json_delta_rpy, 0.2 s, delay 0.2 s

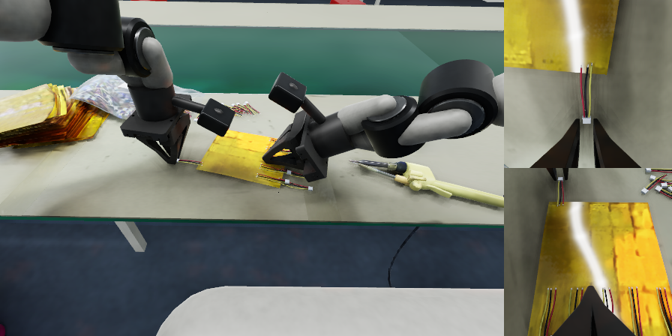R 366 27 14, 21 76 -62, 97 -26 0, 0. L 372 193 12, 0 0 -100, -98 18 0, 11. Base. Camera 62 59 302, 70 0 -72, 1 -100 1

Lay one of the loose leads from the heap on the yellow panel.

{"left": {"position": {"x": -0.6, "y": -2.2, "z": 0.1}, "rotation": {"roll": -0.3, "pitch": 0.2, "yaw": 0.0}, "grip": 0.00}}
